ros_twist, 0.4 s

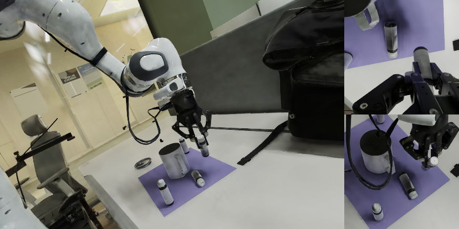R 530 -167 113, -12 -22 -97, 90 -44 -1, 22. Camera 174 -697 364, 48 85 -20, 76 -52 -38

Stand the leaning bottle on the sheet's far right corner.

twist: {linear: {x: 0.019, y: 0.005, z: -0.068}, angular: {x: -0.43, y: 0.27, z: -0.18}}
gripper: {position: 0.000}
